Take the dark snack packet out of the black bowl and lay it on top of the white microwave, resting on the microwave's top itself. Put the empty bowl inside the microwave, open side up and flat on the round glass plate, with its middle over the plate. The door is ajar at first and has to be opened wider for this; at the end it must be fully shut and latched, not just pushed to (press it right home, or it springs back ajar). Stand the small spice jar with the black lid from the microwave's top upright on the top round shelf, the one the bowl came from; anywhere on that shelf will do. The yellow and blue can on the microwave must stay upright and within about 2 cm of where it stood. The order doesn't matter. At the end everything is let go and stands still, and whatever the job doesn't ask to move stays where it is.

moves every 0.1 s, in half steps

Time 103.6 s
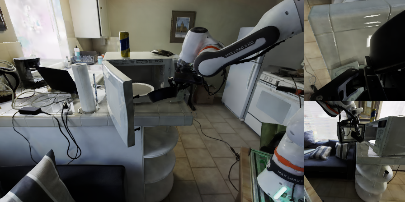C524 R534574448487591540401485502012e636484356

R390500517521520512490
R388502521525520514490
R386502525531518515490
R398504524529516514490
R397506530533512515490
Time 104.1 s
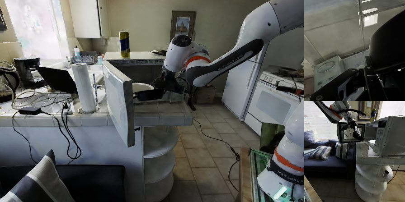C524 R516576449487580558403478510012e626486365

R401506536539512515490
R402506550545512514490
R399510556547512514490
R420508542533508511490
R428510552527506510490
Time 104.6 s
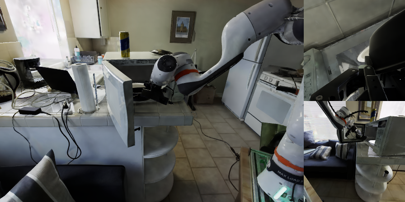C524 R503578458486561578406468509012e615490377

R437506565527506508490
R442502576530506506490
R449506584524506506490
R457510591518506503490
R462510593516506503490
